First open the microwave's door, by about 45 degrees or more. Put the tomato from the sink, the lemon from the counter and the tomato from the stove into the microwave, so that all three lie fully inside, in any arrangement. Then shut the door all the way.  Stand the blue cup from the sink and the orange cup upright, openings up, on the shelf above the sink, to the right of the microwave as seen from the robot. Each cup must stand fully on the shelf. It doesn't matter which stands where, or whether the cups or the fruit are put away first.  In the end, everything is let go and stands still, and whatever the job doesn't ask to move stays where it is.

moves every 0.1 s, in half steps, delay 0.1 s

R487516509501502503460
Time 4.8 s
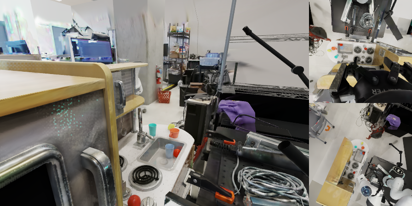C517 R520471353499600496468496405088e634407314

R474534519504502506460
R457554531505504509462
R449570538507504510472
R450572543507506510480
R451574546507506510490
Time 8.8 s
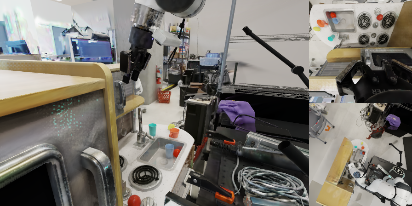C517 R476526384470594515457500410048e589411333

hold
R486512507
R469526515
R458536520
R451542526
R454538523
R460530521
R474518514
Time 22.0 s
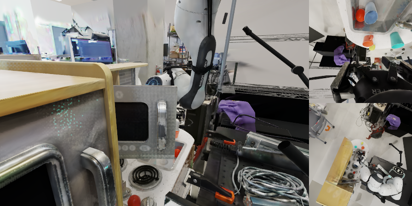C517 R521589446528568568407503535077e546454346

R502558525
R502552521
R502548514498496504500
R504544511496496505500
R506544507497496503500
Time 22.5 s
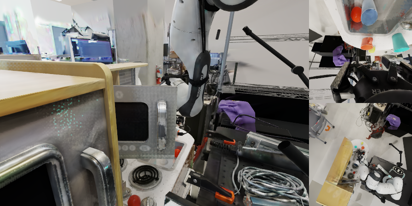C517 R521596450528565570407501536077e543463348

R506542505495496502500
R506540505495496502500
R506540505495496502500
R507540503495496502500
R508534502495496502500
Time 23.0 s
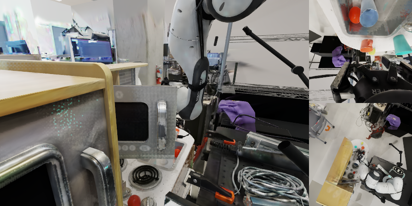C517 R521600452528565571407500536077e542467349

R507530499495496502500
R506524496494496504500
R507520494492496503500
R507518494493496501500
R509518495493496501500
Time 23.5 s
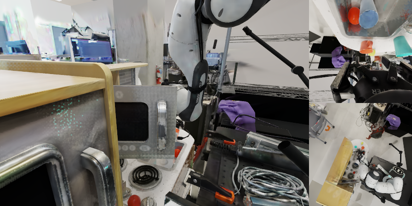C517 R521602453527565571407500536077e542469350

R509518495495496502500
R508514493
R504508491
R502504492
R499498493
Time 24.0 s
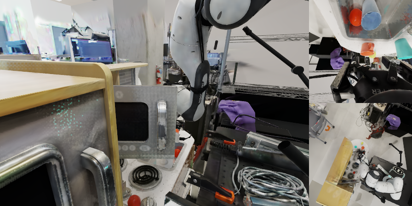C517 R522604453525567570406500534077e543469351

R500496496
R501496498
R503494499
R503494499
R503494499
R503494499
R503494499
R501494498
R500494500
R500496500
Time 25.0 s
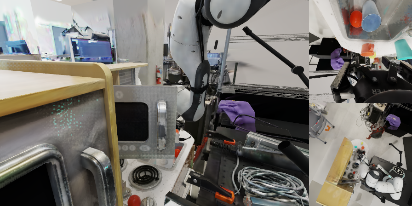C517 R522604452525567570406500534077e543469351

hold
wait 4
R508518517
R514536528
R518554541
R519570550
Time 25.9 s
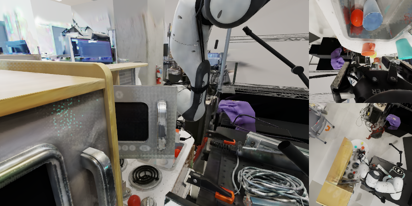C517 R523604453526567570406500535077e543470352

R512578556
R507582556
R496566542
R489550528
R483532514
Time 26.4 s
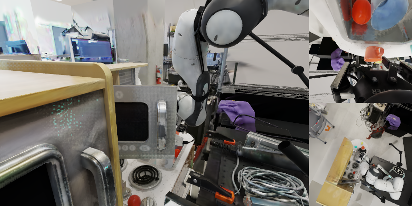C517 R529613460528566570407502536077e543478357

R480520506
R481516502
R485514500
R487514499497500503460
R487516499497500503460
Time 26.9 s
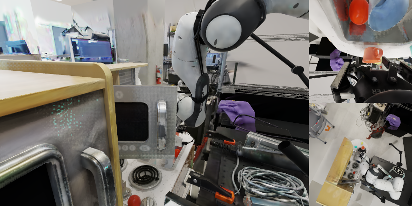C517 R527614461527566570406501535075e544480357

R489516499497500503460
R489516499497500503460
R491516500497500503460
R491516500497500503460
R492516498497500503460
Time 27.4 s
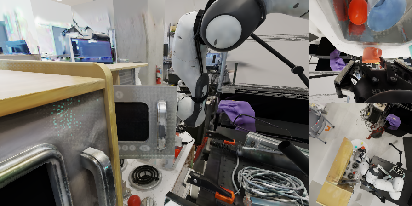C517 R527614461527566570406501535058e544480357

R494516499
R496516500
R498516499
R498516499
R502496490
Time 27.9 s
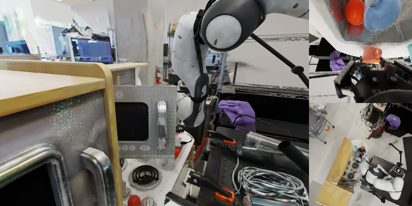C517 R526613461526566570406500535058e544479357

R506476483
R503444479
R502412477
R500390480
R501382483
R508408482
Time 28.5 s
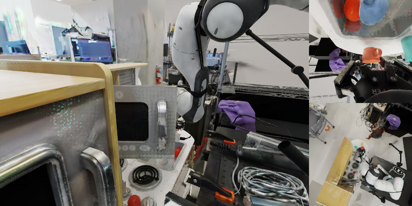C517 R523606460525567570406498535058e544474356

R517438481
R524464482501502494490
R525478485501502494490
R521480488501500494490
R515480491
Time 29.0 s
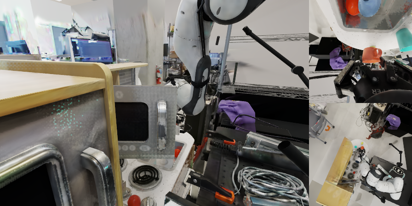C517 R523599459525568569406499535058e545466354

R509480495
R503484499
R502490501
R498498504
R500502504
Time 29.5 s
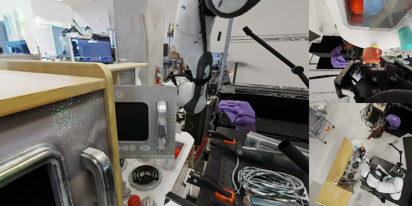C517 R525596458526567569406500535058e545464353

R498504504
R498504504
R498504504
R498504504
R498504504
R498504504
R498504504
R498504504
R498504504
R497504503
R497504503
R495504502
R495504502
R496504500
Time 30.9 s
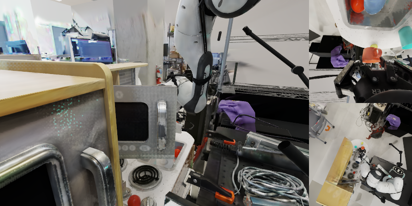C517 R525596458526567569406501535058e545464353

hold
hold
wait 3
R493484481500500500490
R484466467502496501490
R471436438503492499490
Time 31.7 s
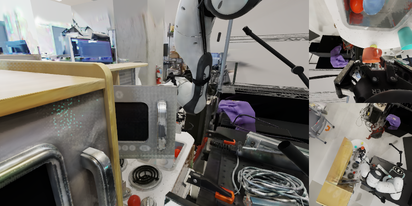C517 R524596458526567570406500534058e545463352

R463408413503488499490
R462384395503484499490
R465370385501482498490
R470368383497476497490
R472370384495472496490
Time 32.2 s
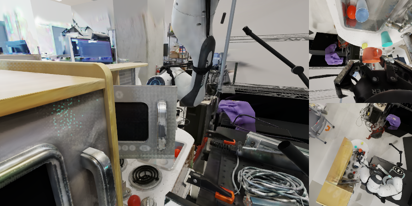C517 R512584445517566573403499523058e545453342

R473376391493464497490
R473382395491458496490
R474394407489454495490
R475406414488450497490
R476416423491448496490
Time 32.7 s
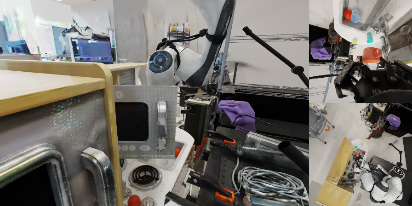C517 R501564429498567574400500497058e554435332

R475424429493448497490
R472428432496450500490
R468430435499452502490
R457440465501456503490
R446448493503462503490
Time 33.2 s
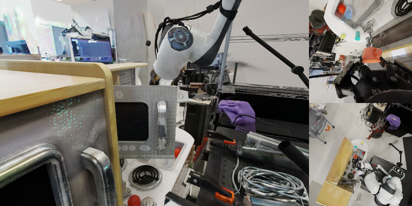C517 R492551419474568569407501464058e563425330

R457466502501474503490
R457484531499486502490e501508542
R458500549497492501490e486524551
R460508554496494500490
R457516566497494497490
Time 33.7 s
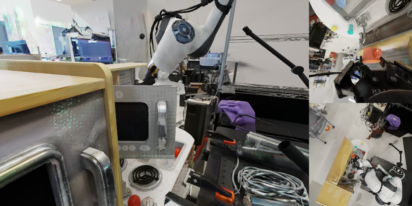C517 R484545423464566566412499453058e565425335

R453520569497494497490
R455522556500494496490e466548541
R454524552499496497490e468548540
R459524543
R466520535497496497490
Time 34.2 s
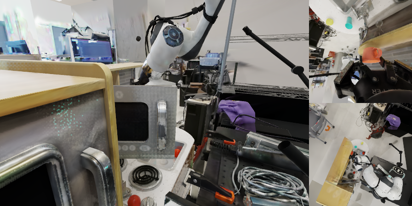C517 R478547437463565566412499452058e560432343

R470522528497496497490
R475522521497496497490
R479520512497496497490
R481520509497496497490
R483518508497496497490
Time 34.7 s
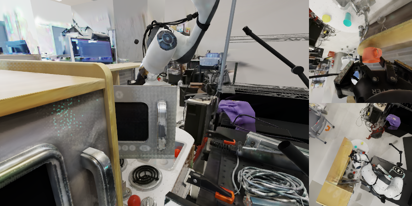C517 R474549442463566566412500452058e557437347

R483518508
R486516507
R488514501
R494510495
R496506489
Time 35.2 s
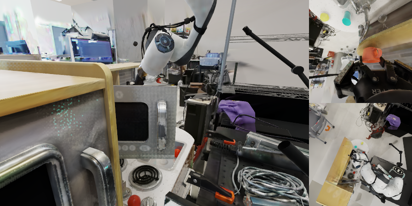C517 R473551444463566566413500452058e555440348

R499504484
R500504487496498498514
R500504487496498498514
R501502487496498498514
R501502487496498498509
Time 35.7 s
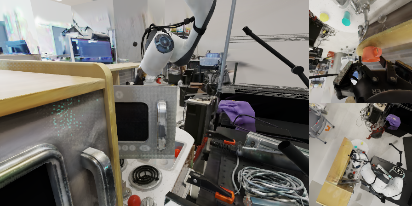C517 R473551443463566566413500451066e555440348

R501502489
R502502490
R502500492
R502500495
R503500497
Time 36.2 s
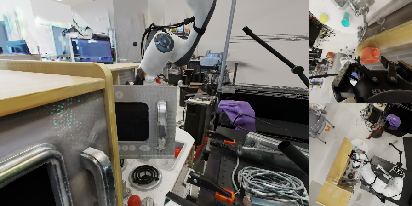C517 R472552442463567565413500451072e555440348

R505500498
R505500498
R504498500
hold
R502496501
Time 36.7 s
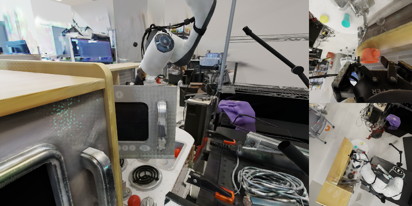C517 R473552442463567564413500450072e555440348

R500496500
hold
hold
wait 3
R512494479
R524488458
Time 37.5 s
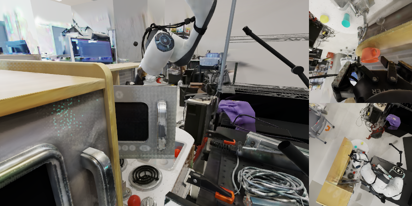C517 R473552442463567564413500451072e556439347

R536480435
R545472420
R549466412
R554466410
R556466411503504503500e573424465
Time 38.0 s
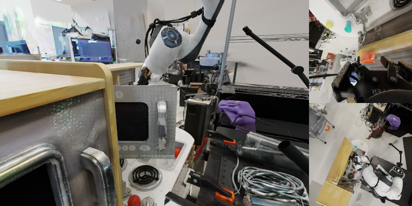C517 R479550431464569563414501450072e561431343

R560468413503506503500e578428470
R547472440503506503500
R555492452498514504500
R562514465496524505500
R557524471495526502500
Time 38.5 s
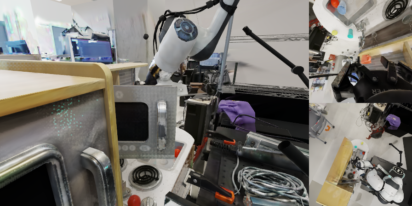C517 R488548417465570563412499453072e570422338

R554542483494534504500
R551554495493540506500
R537544506496534505500
R534556511496538505500
R535568516496542505500
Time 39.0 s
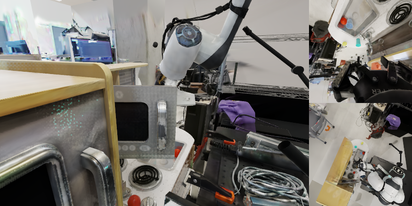C517 R499557412479574564404496473072e570422337

R524556515498534505500
R522566519500538504500e458538516
R520572523500544504500
R518582528499552502500
R514590533499554502500
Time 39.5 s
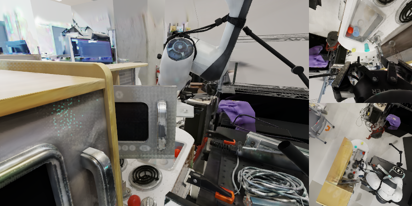C517 R506567412493577564400495495072e565426339

R502594538503554499500
R495596544504552495500
R487596547505552494500
R483596547508552493500
R482600549510548492500
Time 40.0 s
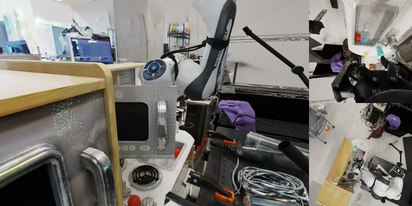C517 R511581415517577561405498530072e556436342

R481608551513546491500
R482592544510536492500
R485594544510526493500
R490590542508518497500
R492584541510516498500
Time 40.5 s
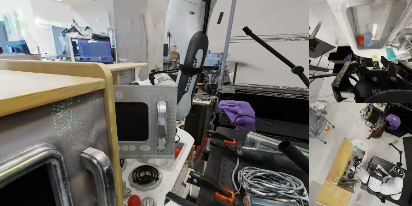C517 R511596420536574557414502552072e547453347

R494576537509514500500
R489556528509510500500
R489548524508508502500
R491542520508508502500
R492538518507506503500
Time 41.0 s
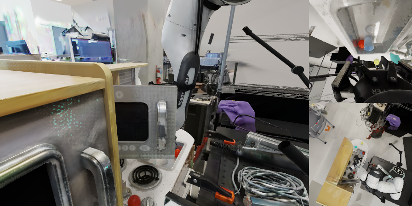C517 R512606424540572557417503555072e544463349

R494538517507506503500
R495536515507506503500
R495536515507506503500
R493536516507506503500e487544499
R493534516507506503500e488544497
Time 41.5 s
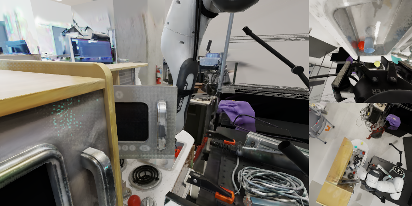C517 R512609425541572556417503556072e543467350

R493528516507504503500
R491522516507502503500
R490518513507502503500
R488514512507502503500
R488514512507502503500
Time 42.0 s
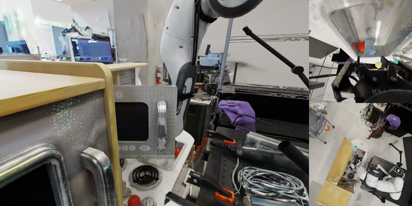C517 R513612426542572556418503557072e542469351

R488514512505502502500
R491514509505500502500
R495512506
R497506503
hold
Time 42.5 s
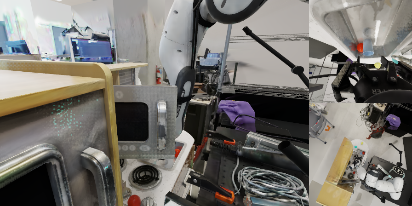C517 R512613427542571557418501558072e542472350

hold
R499496502
hold
hold
hold
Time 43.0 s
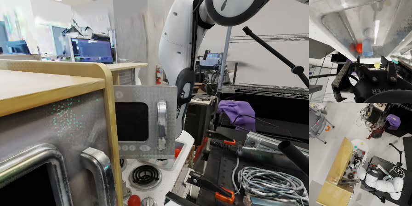C517 R511614427541571558418500558072e541472350

R503498499
R503498499
R503498499
R503498499
R503498499
R503498497
R503498499
R503498499
hold
R501496498
R501496498
R500498496
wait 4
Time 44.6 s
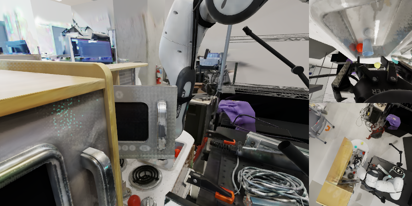C517 R511613427541571558418500557072e542472350

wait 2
R509518513
R517536525
R525554538
R528570544
R524574548
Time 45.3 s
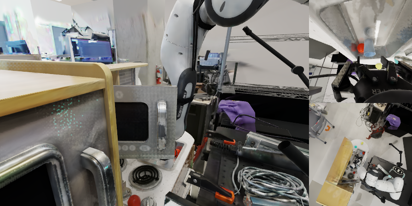C517 R515616429541571556419501558072e542473352

R517574550
R504556539
R493538530506498501500
R485520519506498501500
R481508513506498501500
